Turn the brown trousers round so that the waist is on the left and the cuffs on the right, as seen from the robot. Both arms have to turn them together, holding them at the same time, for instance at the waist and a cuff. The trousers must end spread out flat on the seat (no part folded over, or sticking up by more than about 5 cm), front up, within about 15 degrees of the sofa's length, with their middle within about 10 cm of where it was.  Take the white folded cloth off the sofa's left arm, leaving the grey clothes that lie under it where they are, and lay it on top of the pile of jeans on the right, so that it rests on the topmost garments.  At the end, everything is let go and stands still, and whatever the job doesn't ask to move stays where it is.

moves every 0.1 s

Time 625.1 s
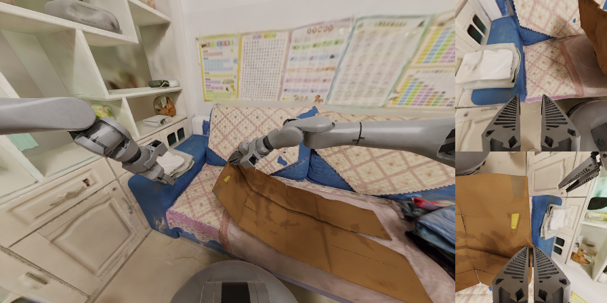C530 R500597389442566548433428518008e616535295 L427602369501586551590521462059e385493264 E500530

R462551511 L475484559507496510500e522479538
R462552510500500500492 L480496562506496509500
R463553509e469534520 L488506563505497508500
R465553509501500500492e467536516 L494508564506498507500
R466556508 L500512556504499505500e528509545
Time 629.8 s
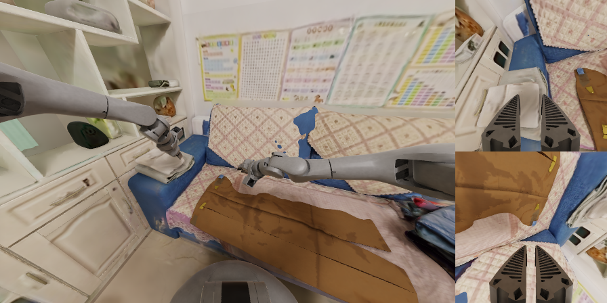C530 R522622409471562573415448511021e612549296 L421601417484574565587542473059e408491297 E500530

R561481538511505488493
R561484541511506488495e506502493
R558487543511505489493e502506496
R557495543510505489495
R554497546509505489495
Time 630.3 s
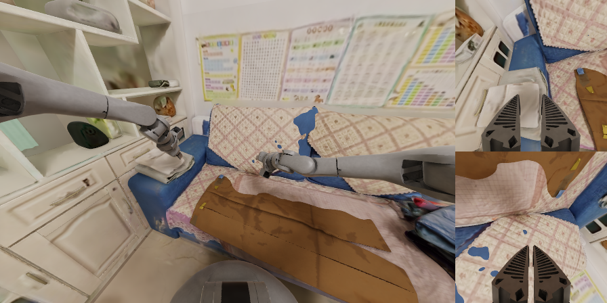C530 R552616430491550586407465511009e614550295 L421601417484574565587542473059e408491297 E500530

R549496548509505490500
R542496546508504491500
R536498541507503492500
R527498535506502493495
R521500529505502494495
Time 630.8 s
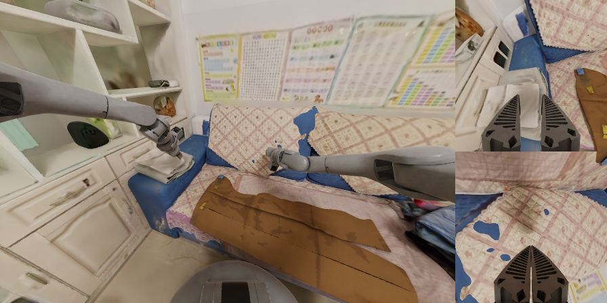C530 R573614451503539592403478513000e607553300 L421601417484574565587542473059e408491297 E500530

R509500516503501497500
R500500505
R497499501
R498498501
R498498501
R499499501
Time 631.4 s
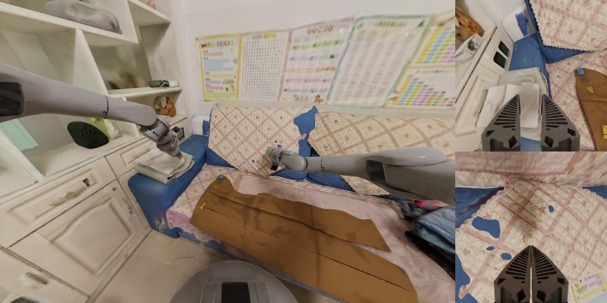C530 R574614453505538593403479513000e605554301 L421601417484574565587542473059e408491297 E500530

hold
hold
hold
R500500502
R500501503
R500502502
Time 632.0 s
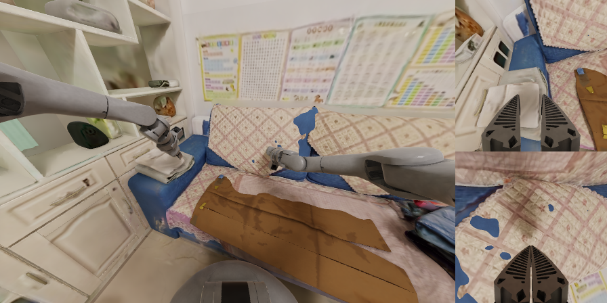C530 R574614454505537593403479513000e604554302 L421601417484574565587542473059e408491297 E500530

R499503502
R500502502
R500502502
R500503502
R499503502
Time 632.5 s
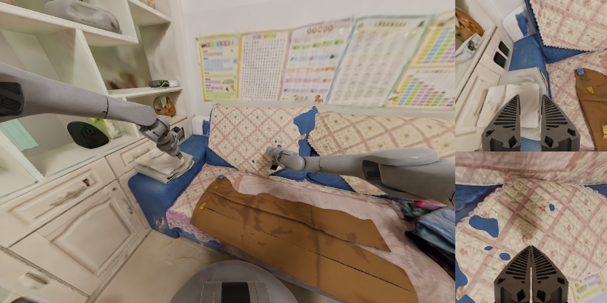C530 R574615455505537593403479513000e603555302 L421601417484574565587542473059e408491297 E500530

R499503502
R499502502
R499503502
R499503502
R500503502
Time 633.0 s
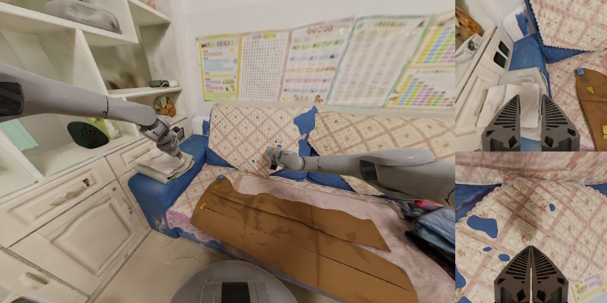C530 R574615456505537593403479513000e602555303 L421601417484574565587542473059e408491297 E500530

R500502502
R499502502
R499503502
R499503502
R500503502
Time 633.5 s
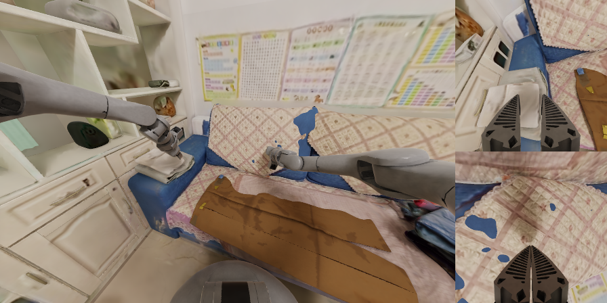C530 R574615458505537593403479513000e601556303 L421601417484574565587542473059e408491297 E500530

R499503503
R499503503
R499502502
R500502501
R500503502
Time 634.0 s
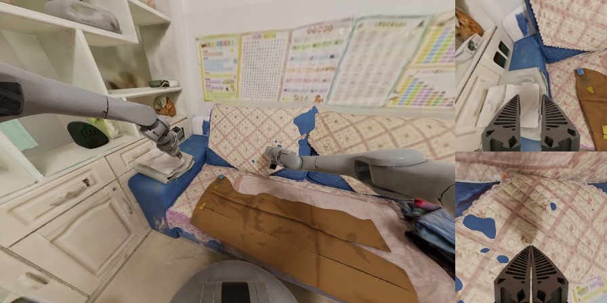C530 R574616459505537593403479513000e600556304 L421601417484574565587542473059e408491297 E500530

R499503502
R499503502
R499503502
R499503502
R499502502
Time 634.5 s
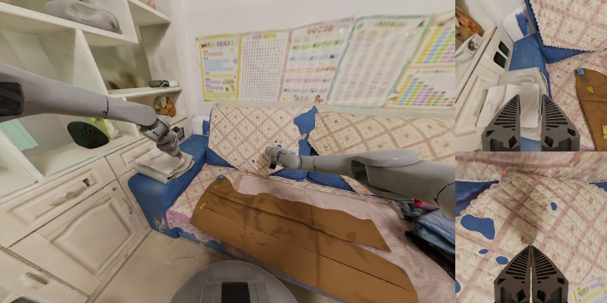C530 R574616460505537593403480513000e598557305 L421601417484574565587542473059e408491297 E500530

R500502502
R500503502
R499503502
R499503502
R499503502
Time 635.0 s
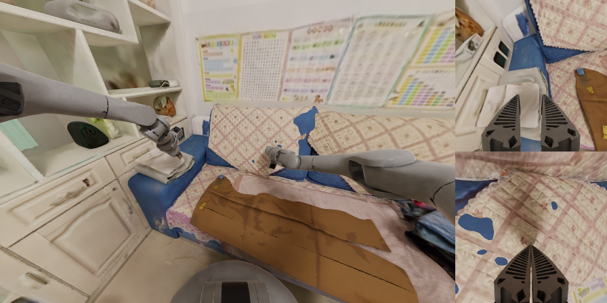C530 R574617461505537593403480513000e597557305 L421601417484574565587542473059e408491297 E500530

R499503502
R499503502
R499503502
R500503502
R500503502
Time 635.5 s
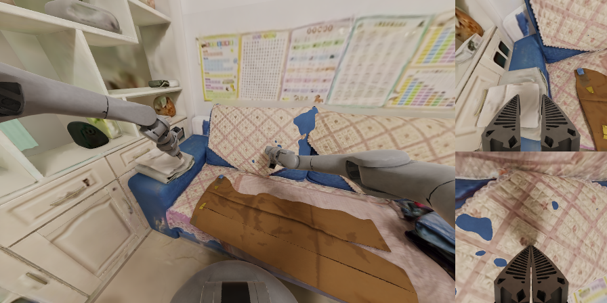C530 R574617462505537593403480513000e596558306 L421601417484574565587542473059e408491297 E500530

R499503502
R499503502
R499503502
R499503501
R500500500500500500500
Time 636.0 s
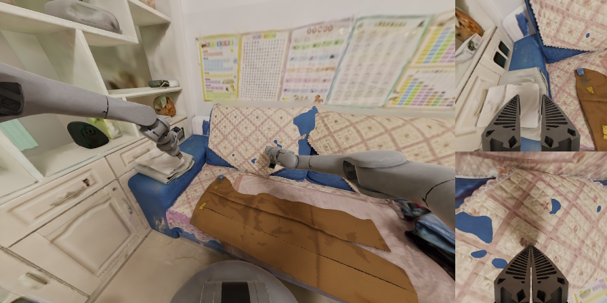C530 R574618463505537593403480513000e594559306 L421601417484574565587542473059e408491297 E500530

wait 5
R500500501
hold
hold
hold
R500501503
R500501503
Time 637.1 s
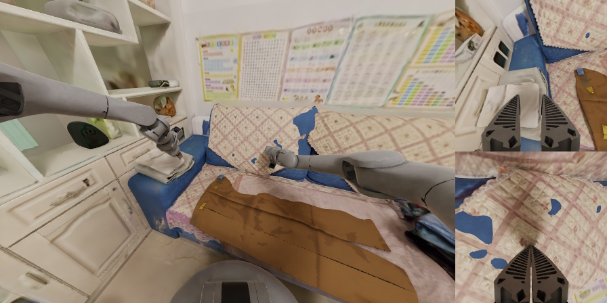C530 R574618464505537593403480513000e594559306 L421601417484574565587542473059e408491297 E500530

R502501501
R504501499
R504501499
R505501499
R506501500
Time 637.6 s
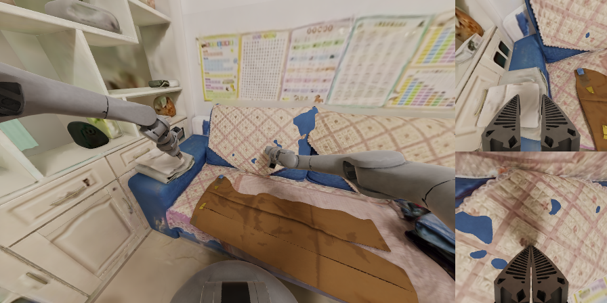C530 R575618464504537593403479512000e594559306 L421601417484574565587542473059e408491297 E500530

R507501500
R507502500
R508502500
R509502499
R509502499
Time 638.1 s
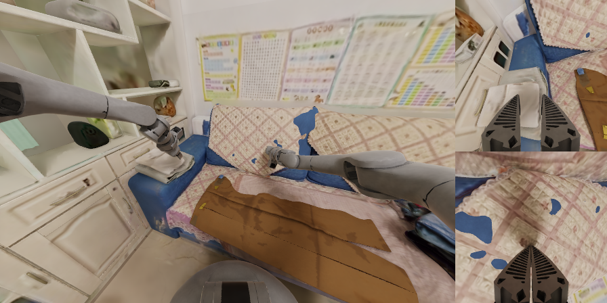C530 R575618464503537593403479512000e594559306 L421601417484574565587542473059e408491297 E500530

R509502499
R509502499
R510502498
R510502498
R509502499
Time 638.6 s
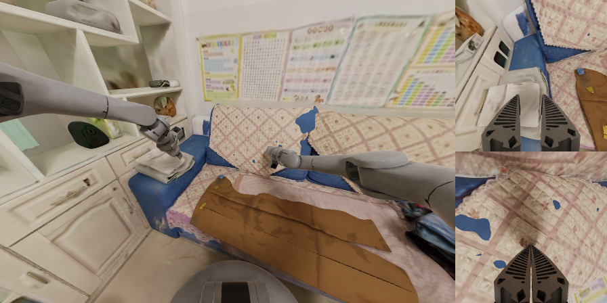C530 R576618463503536593403479512000e595559305 L421601417484574565587542473059e408491297 E500530

R509502499
R510502499
R510502499
R509502499
R508502499
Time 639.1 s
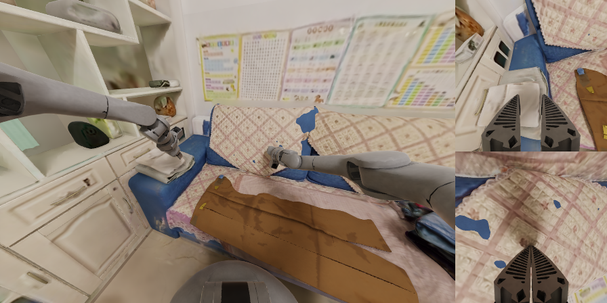C530 R577618463503536593403479512000e596559305 L421601417484574565587542473059e408491297 E500530

R507502499
R507502499
R500500500500500500500
hold
R501500499
R501499498
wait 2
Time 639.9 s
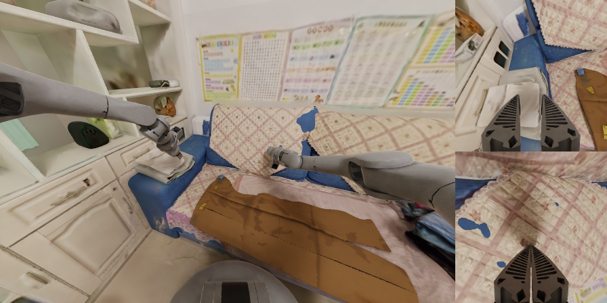C530 R578618462503537593403479512000e597559305 L421601417484574565587542473059e408491297 E500530

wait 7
R500501501
hold
hold
hold
R501502502
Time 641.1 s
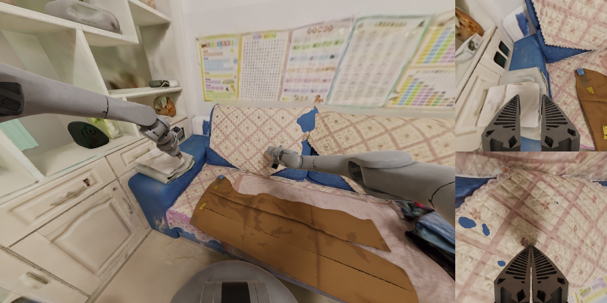C530 R578617463503536593403479512000e597558305 L421601417484574565587542473059e408491297 E500530

R503502501
R504502500
R505502499
R506502499
R507502499
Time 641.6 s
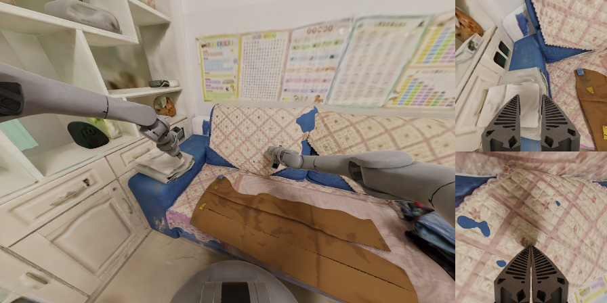C530 R578617463503536593403479511000e597558305 L421601417484574565587542473059e408491297 E500530

R507502499
R507502499
R507502499
R507502499
R508502499
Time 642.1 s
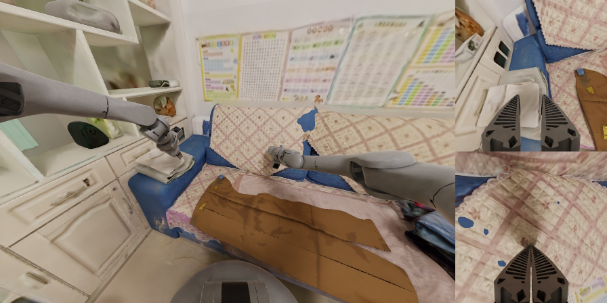C530 R579617463502536593403479511000e597558305 L421601417484574565587542473059e408491297 E500530

R508502499
R508502499
R508503499
R508503499
R508502499
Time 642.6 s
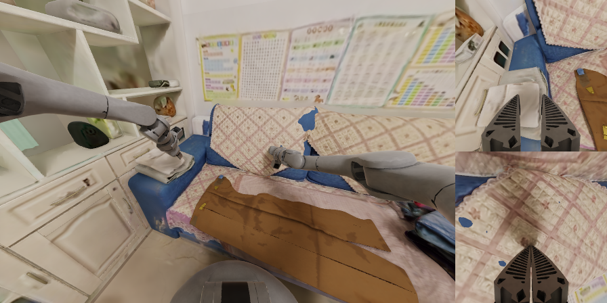C530 R580617463502536593403479511000e598558304 L421601417484574565587542473059e408491297 E500530

R507502499
R507503499
R506503499
R500500500500500500500
hold
R501500499
R501500498
hold
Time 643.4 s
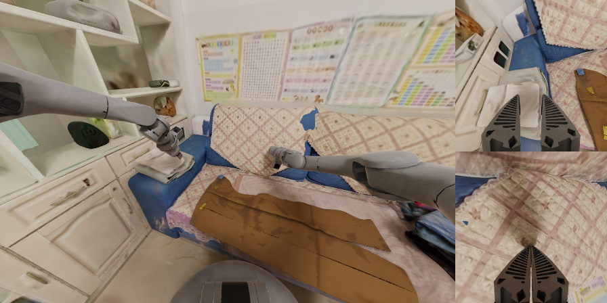C530 R580617462502536593403478511000e599558304 L421601417484574565587542473059e408491297 E500530

hold
hold
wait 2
R500493486
R499487472
R503490455499500501514
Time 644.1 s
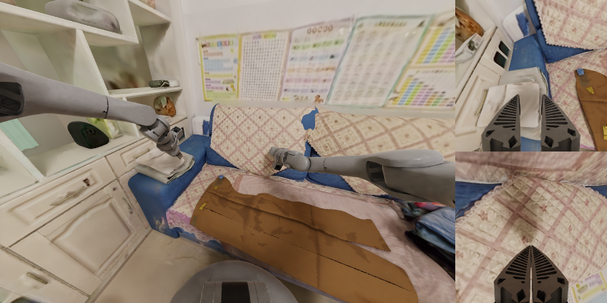C530 R579615454502537593403479511001e607554299 L421601417484574565587542473059e408491297 E500530

R506496445498500501506
R512505438493501500508
R515509438490501500500
R516514438487501500514
R518519438484501500511
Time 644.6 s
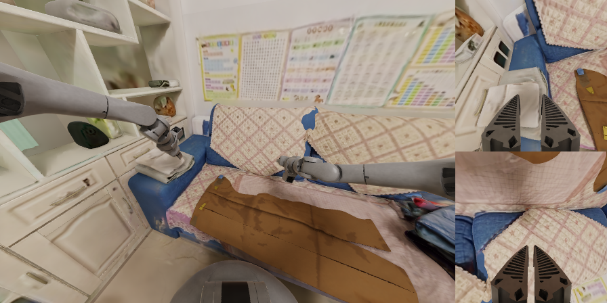C530 R585620423503551586403481515016e624547282 L421601417484574565587542473059e408491297 E500530

R519521439483501500517
R520522439483501500513e515495466
R519524439483502500517e512498468
R519530437483502500512
R518533438484501500516
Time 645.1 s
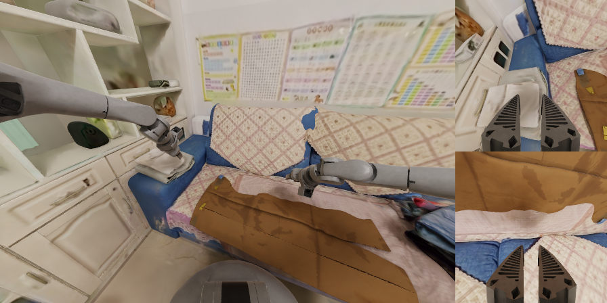C530 R594633393506574567403487522042e631543266 L421601417484574565587542473059e408491297 E500530

R518530440485500500511
R518533442485501500515
R518536443485501500511
R515529459487501500515
R513519475489501500511
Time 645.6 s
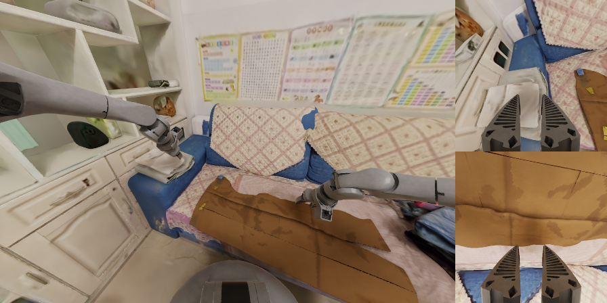C530 R604651365508589545404494527065e632541258 L421601417484574565587542473059e408491297 E500530

R508530473488500499512
R505534474488500499508
R502531479490500500509
R501528482491500500506
R499518488494500500500
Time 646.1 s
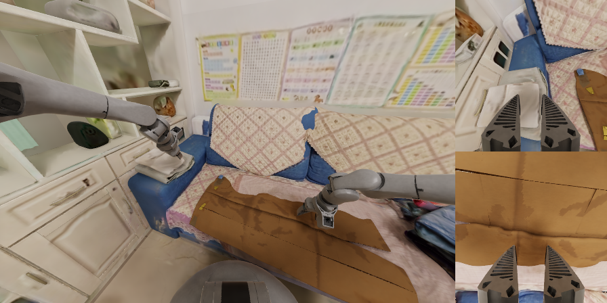C530 R607663357509595531404500529078e631540265 L421601417484574565587542473059e408491297 E500530

R498509493
R497504495
R498503496
R497503496
R497503496
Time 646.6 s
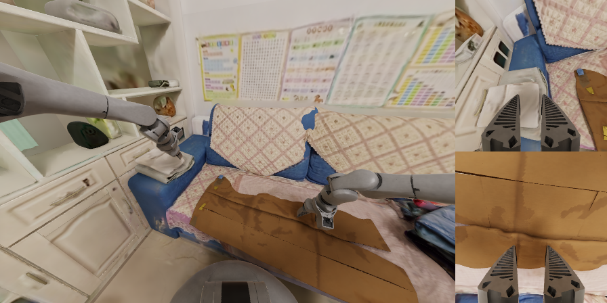C530 R607664356509595530404500529079e631540266 L421601417484574565587542473059e408491297 E500530

R498502497
R499501498
hold
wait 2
R499502500
R499503500
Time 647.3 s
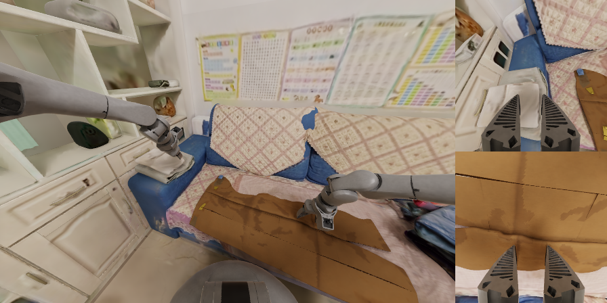C530 R606665355509595529404500528079e631540266 L421601417484574565587542473059e408491297 E500530

R500503501
R502502502
R502501502
R501501503
R501502503e500492505
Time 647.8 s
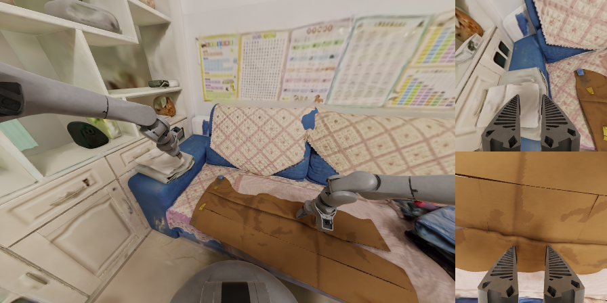C530 R606667353508596528404500528079e631540267 L421601417484574565587542473059e408491297 E500530

R501503502e499491506
R501495511
R501495510
R502499505
R502501504
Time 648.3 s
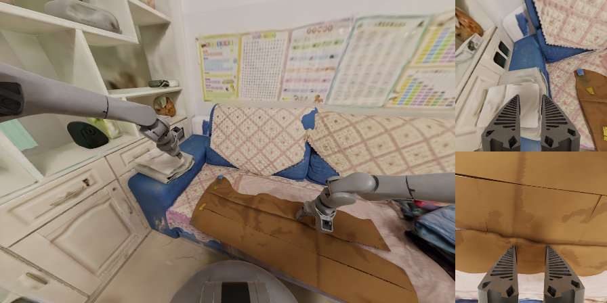C530 R606668354509595529404500528079e631538269 L421601417484574565587542473059e408491297 E500530

R501502503e499492505
R501503501e499491506
R500500500500500500500
R500500500
hold
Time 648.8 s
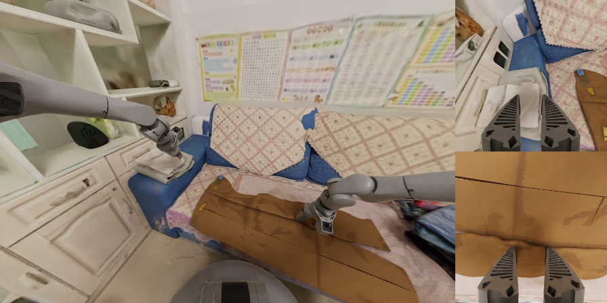C530 R606670353509596528404500528079e630537270 L421601417484574565587542473059e408491297 E500530

hold
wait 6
R500505500
R500507500
R502506504
R503503509500499500500
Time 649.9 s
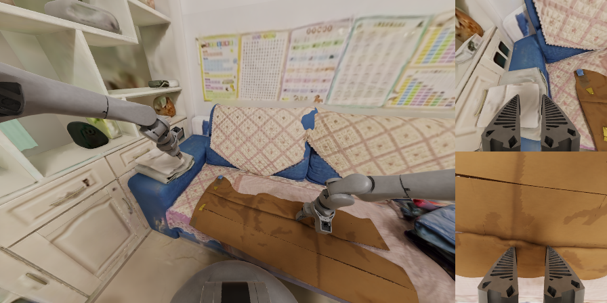C530 R606670355508596528404500528079e630537272 L421601417484574565587542473059e408491297 E500530

R504501512
R504501511500498499500
R504501512
R504502512500498500500
R504502512500498500500
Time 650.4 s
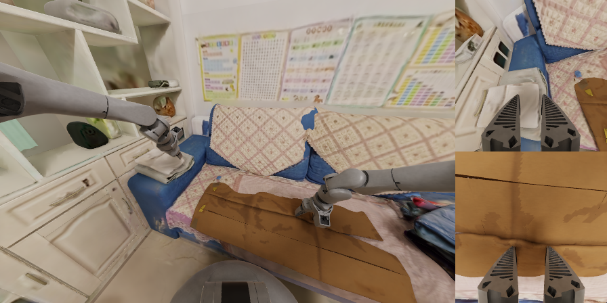C530 R608670361507596529403500525079e628536277 L421601417484574565587542473059e408491297 E500530

R504502511499498499500e495497513
R502502507e496497510
R502502507500498500500
R503502508
R503502508
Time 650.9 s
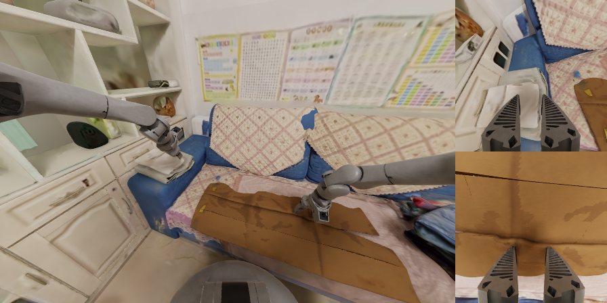C530 R608670366506596529403500523079e626535281 L421601417484574565587542473059e408491297 E500530

R503502507
R502502507500499499500
R502502506
R502502505
R502502505500499500500
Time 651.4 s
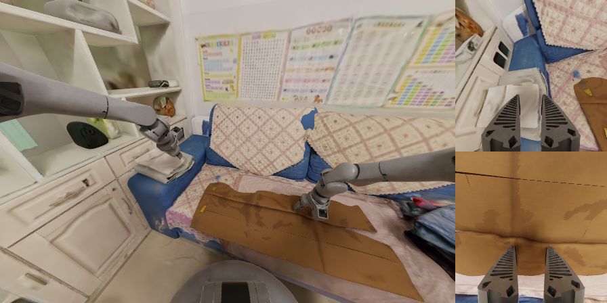C530 R610670369507596529402500522079e625535283 L421601417484574565587542473059e408491297 E500530

R501502505
R501502504
R501503504500499500500
R501503503
R501502503
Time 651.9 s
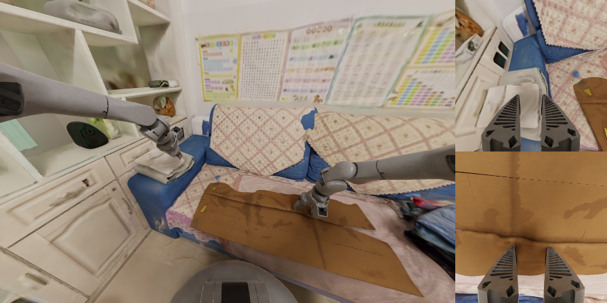C530 R610670371506596529402500521079e624536285 L421601417484574565587542473059e408491297 E500530

R500502502
R500502502
R500503502499499500500
R500503502
R500503502
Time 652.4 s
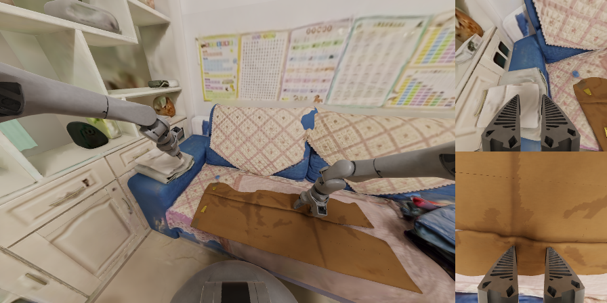C530 R610670373506596529402500520079e623536286 L421601417484574565587542473059e408491297 E500530

R500502501
R500502501
R500502502
R501503502500499500500
R501503502
